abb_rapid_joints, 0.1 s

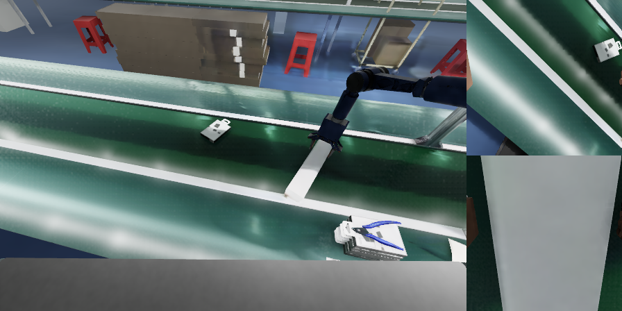R joints -13 51 -52 104 70 59, 570 -379 50, -1 0 -100, -60 -80 0, 74. L joints -86 10 -86 76 -137 110, 282 481 678, 56 0 -83, 46 -83 31, 75. Torso joints 49. Base. Camera 23 -1 684, 64 0 -77, 1 -100 0
T_ROB_R: MoveAbsJ [-13.3,50.7,-51.7,103.9,70.1,59.3], vmax, fine, tool0;
T_ROB_R: g_MoveTo 73.6;
T_ROB_L: MoveAbsJ [-85.6,10.0,-85.5,75.5,-136.9,109.9], vmax, fine, tool0;
T_ROB_L: g_MoveTo 75.4;
Set_torso [49.2];
Set_base [0.0,0.0,0.0];

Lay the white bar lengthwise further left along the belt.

T_ROB_R: MoveAbsJ [-14.1,51.3,-51.1,103.8,69.4,59.1], vmax, fine, tool0;
T_ROB_R: g_MoveTo 75.4;
